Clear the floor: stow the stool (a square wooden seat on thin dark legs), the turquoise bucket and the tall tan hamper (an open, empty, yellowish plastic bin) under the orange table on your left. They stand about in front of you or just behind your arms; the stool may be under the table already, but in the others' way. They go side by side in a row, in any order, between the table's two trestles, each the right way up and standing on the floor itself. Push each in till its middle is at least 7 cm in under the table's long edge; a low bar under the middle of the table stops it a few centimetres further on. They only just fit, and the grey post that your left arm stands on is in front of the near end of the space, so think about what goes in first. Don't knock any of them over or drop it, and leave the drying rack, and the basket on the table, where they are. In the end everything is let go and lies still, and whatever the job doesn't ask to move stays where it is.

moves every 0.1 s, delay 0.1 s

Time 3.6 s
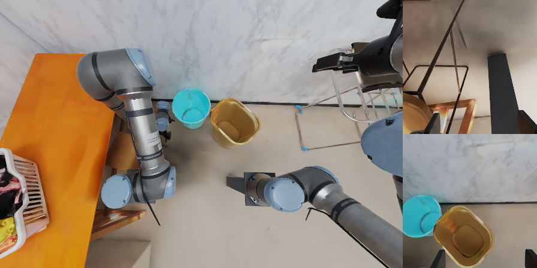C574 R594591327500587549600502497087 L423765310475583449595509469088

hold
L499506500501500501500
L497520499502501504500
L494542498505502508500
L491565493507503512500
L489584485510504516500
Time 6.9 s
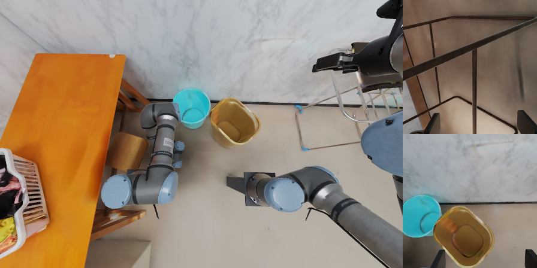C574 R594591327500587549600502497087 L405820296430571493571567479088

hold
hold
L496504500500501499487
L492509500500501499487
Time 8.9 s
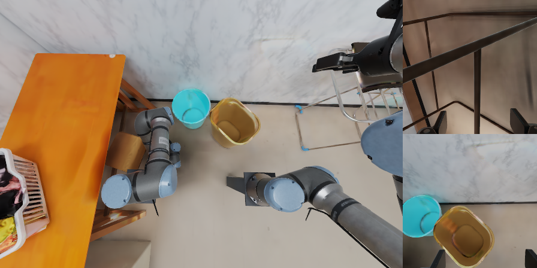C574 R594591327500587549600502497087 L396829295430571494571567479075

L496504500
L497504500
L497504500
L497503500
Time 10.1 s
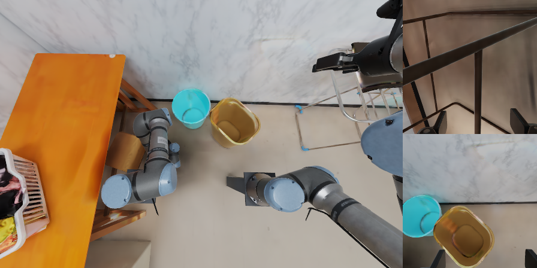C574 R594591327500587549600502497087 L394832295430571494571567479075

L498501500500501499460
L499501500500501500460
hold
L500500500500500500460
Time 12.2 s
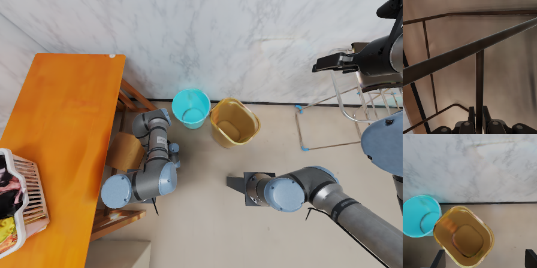C574 R594591327500587549600502497087 L394832295431572495571567478012

L499498511499499500490
L498496517
L497495522
L497494525
L496493526
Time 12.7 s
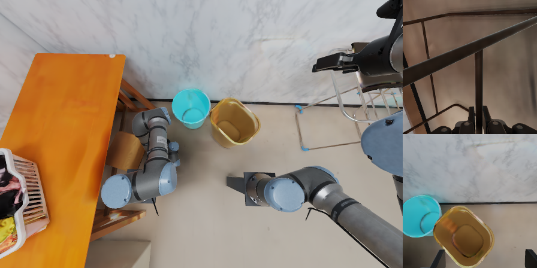C574 R594591327500587549600502497087 L393831299431572493571566478012

L496492526501499501490
L496493522
L496495523
L496496524
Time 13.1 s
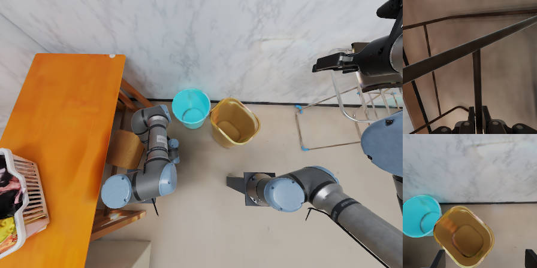C574 R594591327500587549600502497087 L393830304431572493571567478012

L496497525501499500490
L496498527
L496498527
L496498528500499500490
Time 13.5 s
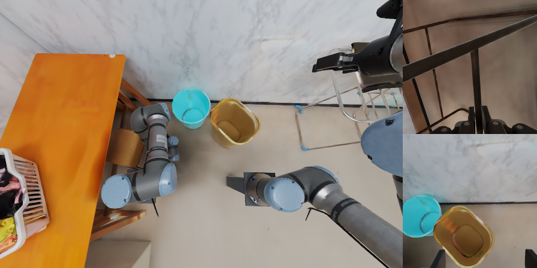C574 R594591327500587549600502497087 L392830309431572493572567479012

L496498528
L496498528500498500490
L496498528
L496499528
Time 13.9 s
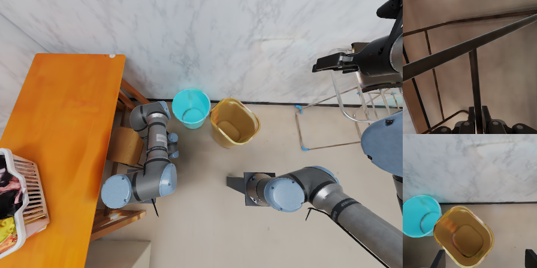C574 R594591327500587549600502497087 L391830315431572492572566480012

L496499528
L496499528
L496498529
L496498529501499501490
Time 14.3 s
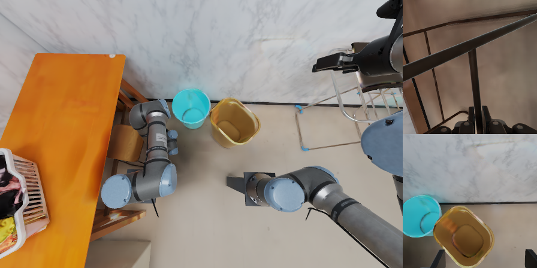C574 R594591327500587549600502497087 L390830320431572491572566480012

L496498529
L495498528
L495498528
L495498528500499500490
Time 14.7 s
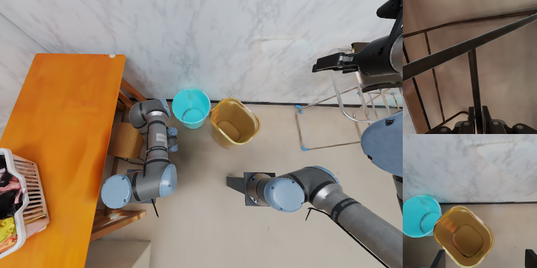C574 R594591327500587549600502497087 L389830326431572491572567481012

L496498528
L496498529
L496498529500499500490
L496498529
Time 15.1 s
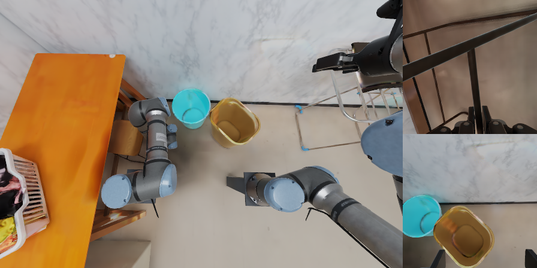C574 R594591327500587549600502497087 L388830332431572490572566481013

L496497529
L496497528501499501490
L496497528
L496497529
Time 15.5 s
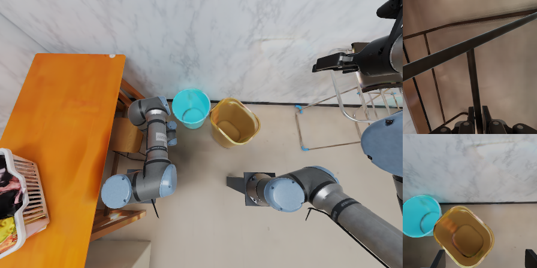C574 R594591327500587549600502497087 L387830338431572489573566482013

L496497529501499501490
L496497529
L496497529500498500490
L496497529
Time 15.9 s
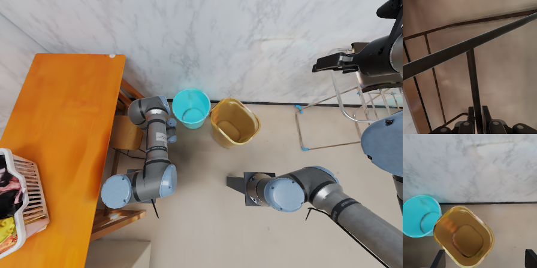C574 R594591327500587549600502497087 L386830344431572489572567483013

L496497529
L496498529
L496498529
L496498528
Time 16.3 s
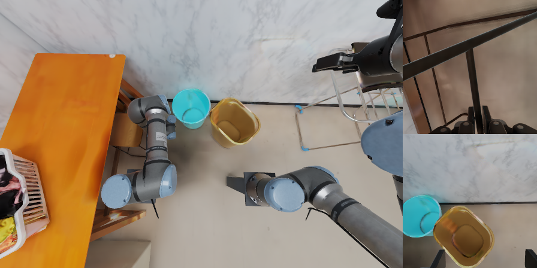C574 R594591327500587549600502497087 L385830350432572488573566483013

L496497527501499501490
L497497523
L497497522
L497497520
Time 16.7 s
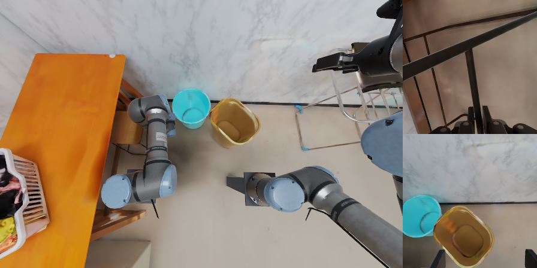C574 R594591327500587549600502497087 L385831355432572487573567484013

L497497520
L497497519
L498497518
L498497516
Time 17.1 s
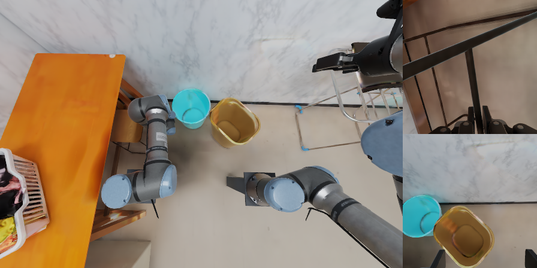C574 R594591327500587549600502497087 L384831359431572487573567484013

L498497515500499500490
L498497514
L499497513
L499497513
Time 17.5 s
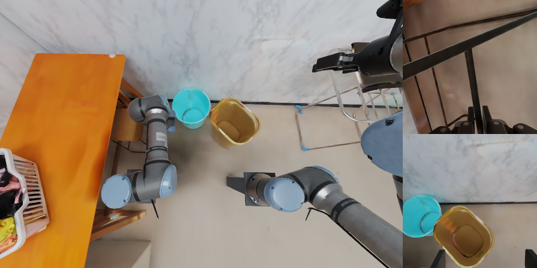C574 R594591327500587549600502497087 L384831361432572487573567484013

L499497512
L499497511
L499497510
L499497510
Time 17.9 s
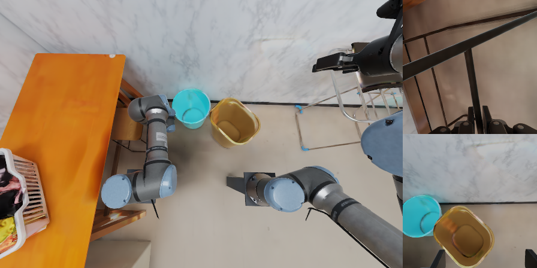C574 R594591327500587549600502497087 L383831363432572486573567485013

L499497509
L499497509
L499497508
L499497508
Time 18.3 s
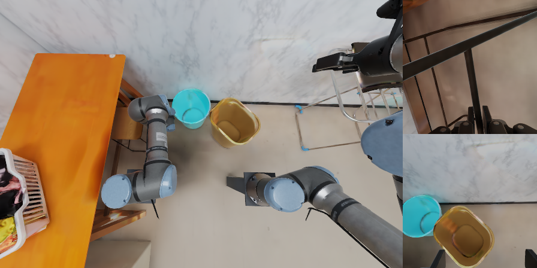C574 R594591327500587549600502497087 L383831364432572486573567485013

L499497508
L499497508
L499497508
L499497508
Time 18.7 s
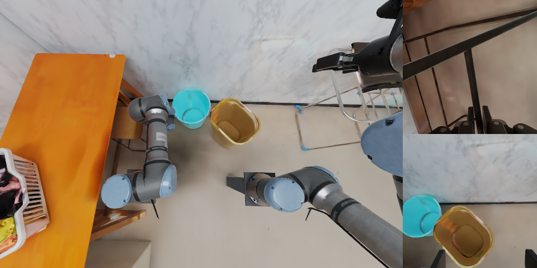C574 R594591327500587549600502497087 L383830365432572486573567485013

L500497507
L500497507
L500498506
L500498505
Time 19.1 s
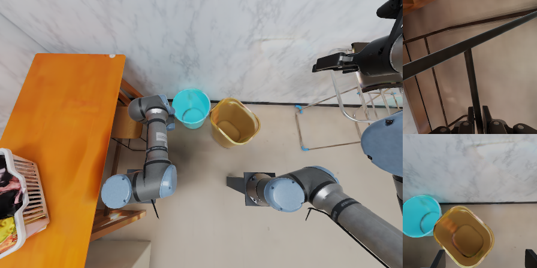C574 R594591327500587549600502497087 L383830366432572486573567485013

L500498505
L500498504
L500498503
L500498502
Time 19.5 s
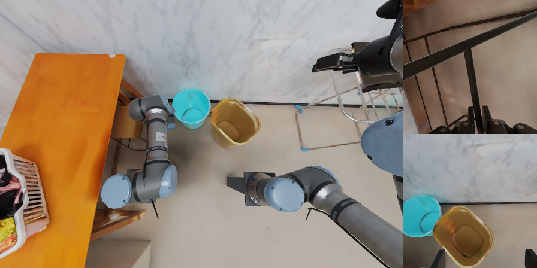C574 R594591327500587549600502497087 L383830367432572486573567485013

L500498501
L500498501
hold
L499498507
L498498512
L497499517
L496498521500499500490
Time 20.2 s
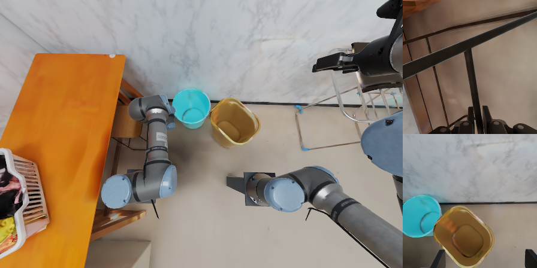C574 R594591327500587549600502497087 L383830369431572487573567485013

L496499523
L496499522
L496499521
L496500518
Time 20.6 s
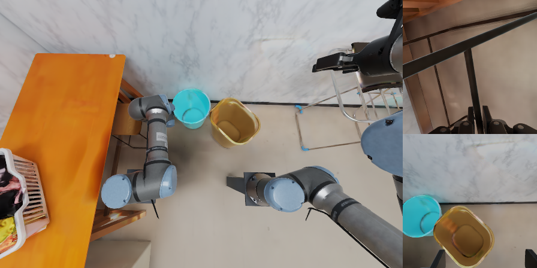C574 R594591327500587549600502497087 L382829375431571486573567486013

L498501513
L498503510
L498504509
L498505509
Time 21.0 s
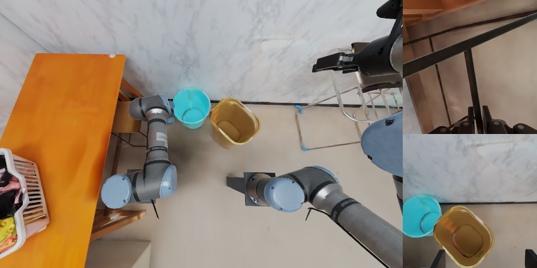C574 R594591327500587549600502497087 L381828379431571486573567486013

L498505508
L499506508
L499506507
L499506506
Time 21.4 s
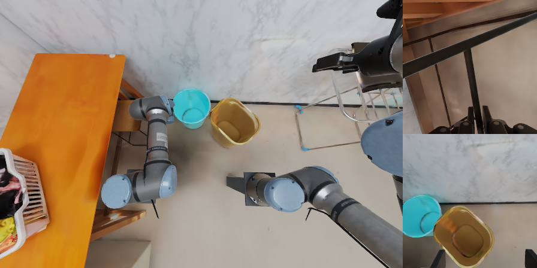C574 R594591327500587549600502497087 L380828382431571486573567486014

L499506505
L499505504
L499505503
L500505502
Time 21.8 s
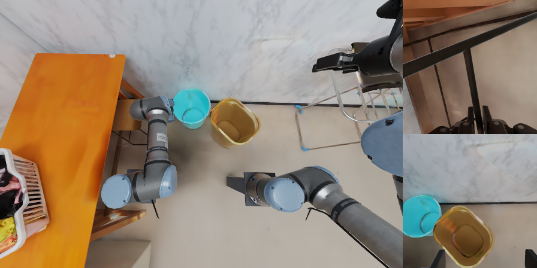C574 R594591327500587549600502497087 L380829384431571486573567486014

L500505502
L500505501
L500505501
L500505501
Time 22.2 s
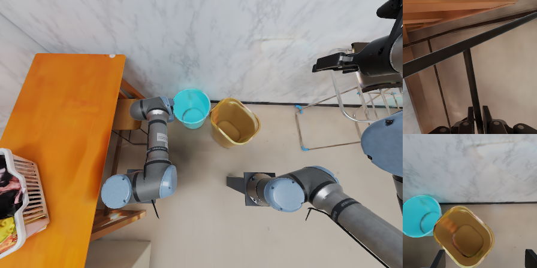C574 R594591327500587549600502497087 L380829385431571486573567486014

L500504501
L500504501
L500504501
L500504501
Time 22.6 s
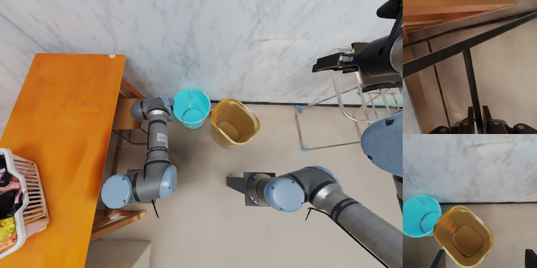C574 R594591327500587549600502497087 L380829386431571486573567486014

L499505501
L499505500
L499505500
L500504499
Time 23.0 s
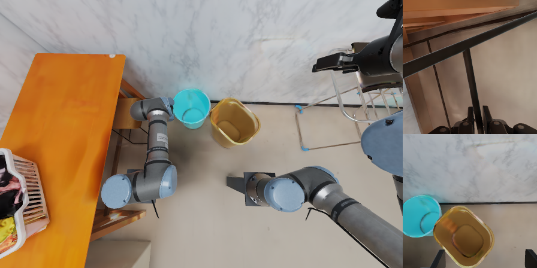C574 R594591327500587549600502497087 L380830387431571487573567486014

L500504499
L500504498
L500504497
L500504497
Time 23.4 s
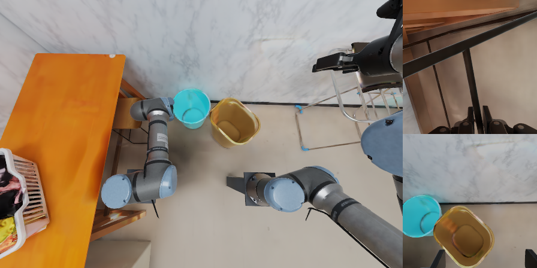C574 R594591327500587549600502497087 L380830387431571486573567486014

L500504497
L500504496
L500503496
L500503497
L500502497
L500502497
L500501498
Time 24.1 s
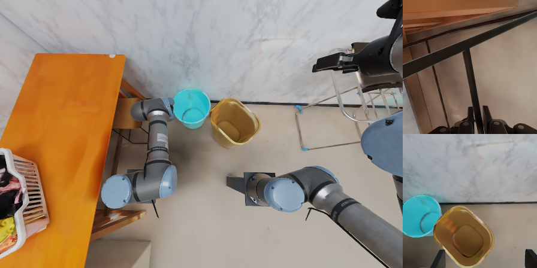C574 R594591327500587549600502497087 L380830387431571486573567486014

hold
hold
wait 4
L500500501500499500540
L500500501501499500540
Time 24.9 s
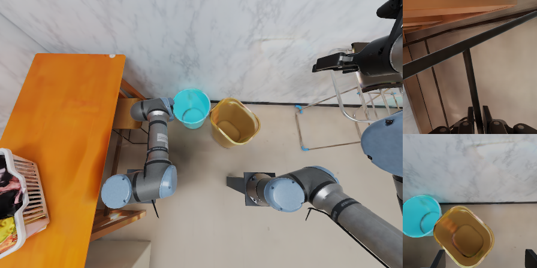C574 R594591327500587549600502497087 L380831386432572486573567485014

L500500501501499500540
L500499501501499500540
L500499501501500500540
L500499501500500500540
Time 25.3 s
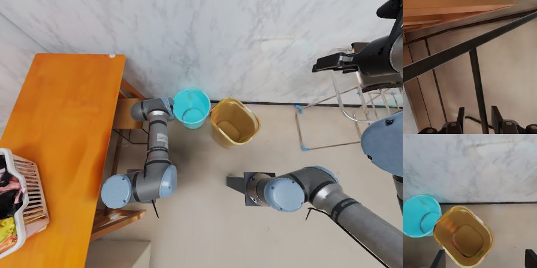C574 R594591327500587549600502497087 L380831386432572486573567486050

L500499501500500500524
L500500501500500500521
L500500501500500500519
L500500501500500500508
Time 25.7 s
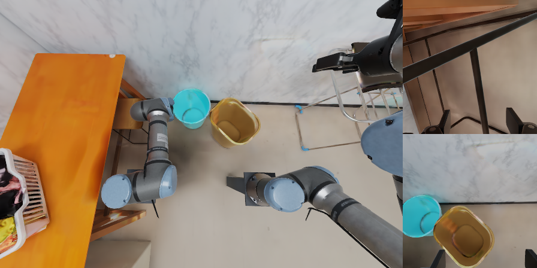C574 R594591327500587549600502497087 L380831386432572486573567486075

hold
hold
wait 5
L508487493500500500513
L516473487500500500513
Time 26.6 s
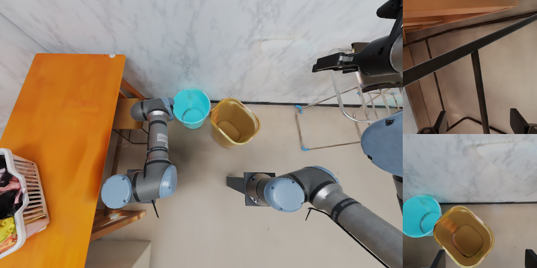C574 R594591327500587549600502497087 L380831387432572486573567486074

L523460482500500500513
L528450479500500500513
L534441476500500500506
L539434474
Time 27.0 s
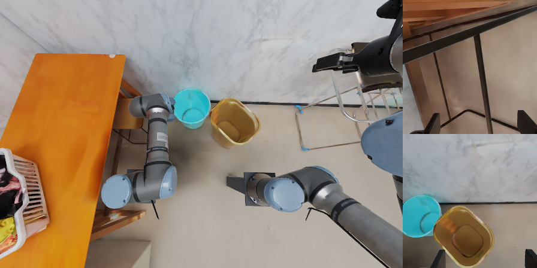C574 R594591327500587549600502497087 L385821382432572485573567486088

L543429472
L545426471
L535442478
L535441477
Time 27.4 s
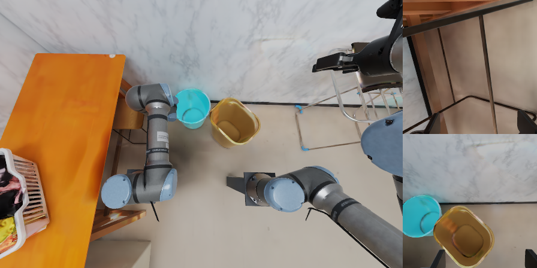C574 R594591327500587549600502497087 L395805376432572485573567486088

L537440477
L529452482
L521465486
L513480492
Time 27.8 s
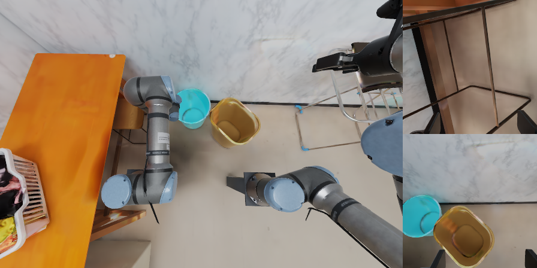C574 R594591327500587549600502497087 L403792371432572485573567486088

L506489495
L503495498
L502497499
hold
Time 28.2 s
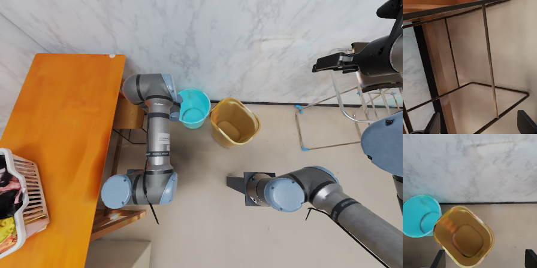C574 R594591327500587549600502497087 L404790370432572485573567486087

hold
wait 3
L504502498499501500500
L519504492498504499500
L541508481495509498500
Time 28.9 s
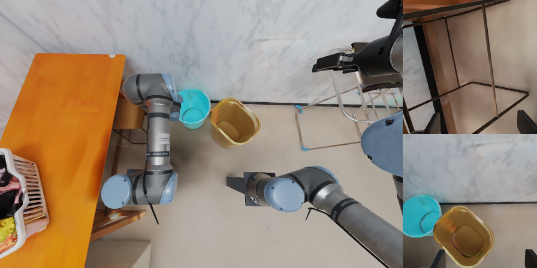C574 R594591327500587549600502497087 L405790370432572486573567486087

L567512465491515496500
L592515447487521495500
L611517426483526495500
L590513437486522496500
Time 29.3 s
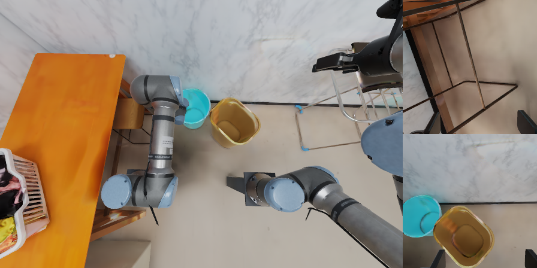C574 R594591327500587549600502497087 L422793361432573489572563471087

L595512419483525497500
L597510399480529498500
L576507415484523498500
L578505394481528499500
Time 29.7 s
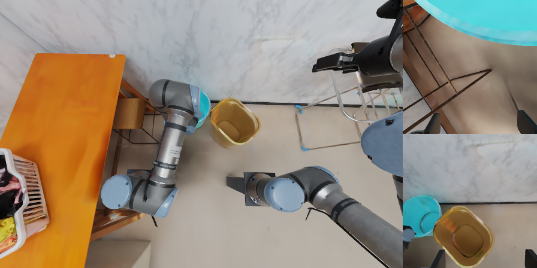C574 R594591327500587549600502497087 L446796341432573493565555448087

L572502375478531500500
L554501396482525501500
L547497377480529503500
L534492364478531505500
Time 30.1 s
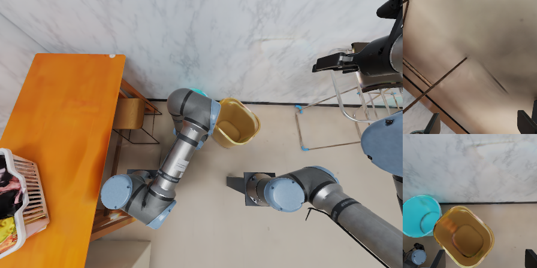C574 R594591327500587549600502497087 L462796315431573497551545426087

L523492390483525504500
L511487378481528506500
L496482375480530508500
L492484401484524507500
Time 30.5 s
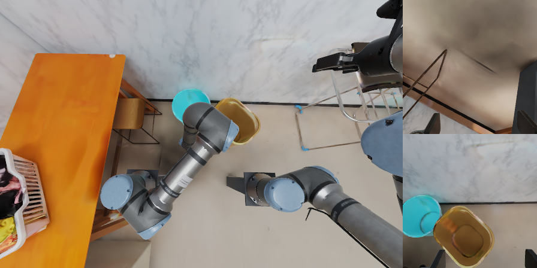C574 R594591327500587549600502497087 L467794286428570502530534411087

L480479397483526509500
L468475400483526510500
L458471402483527511500
L451469409484527512500
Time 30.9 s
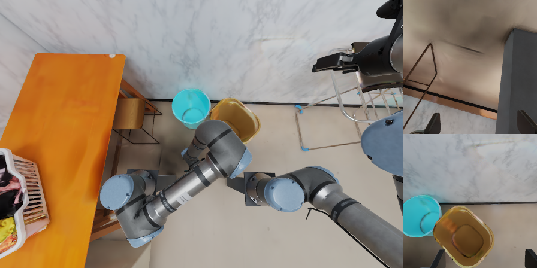C574 R594591327500587549600502497087 L463789261424565509507521403087

L450470423486524512500
L454473440489520510500
L464479458492515508500
L476486474495509505500
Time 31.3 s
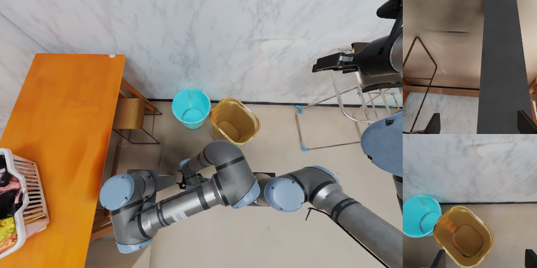C574 R594591327500587549600502497087 L451782243421559517487510401087

L485492486497505503500
L492495493499503502500
L496498497
L498499498
